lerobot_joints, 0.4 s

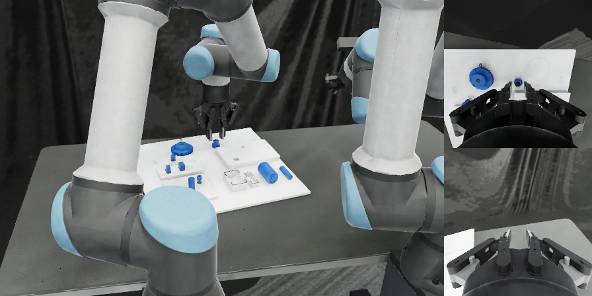R joints -199 -86 143 -197 -86 -4, 520 -266 190, 75 -18 -64, -22 -97 1, 34. L joints -209 -61 100 -129 -90 -37, 600 72 51, 0 1 -100, 14 -99 -1, 28. Camera -603 313 661, 86 -19 -47, -21 -98 0
{"right_j1.pos": -198.6, "right_j2.pos": -86.1, "right_j3.pos": 142.9, "right_j4.pos": -197.2, "right_j5.pos": -85.7, "right_j6.pos": -4.0, "right_grip.pos": 40, "left_j1.pos": -208.7, "left_j2.pos": -60.7, "left_j3.pos": 99.8, "left_j4.pos": -128.8, "left_j5.pos": -90.0, "left_j6.pos": -37.0, "left_grip.pos": 33}

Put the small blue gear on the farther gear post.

{"right_j1.pos": -198.6, "right_j2.pos": -86.1, "right_j3.pos": 142.9, "right_j4.pos": -197.2, "right_j5.pos": -85.7, "right_j6.pos": -4.0, "right_grip.pos": 40, "left_j1.pos": -208.7, "left_j2.pos": -59.8, "left_j3.pos": 100.3, "left_j4.pos": -130.3, "left_j5.pos": -90.0, "left_j6.pos": -37.0, "left_grip.pos": 33}
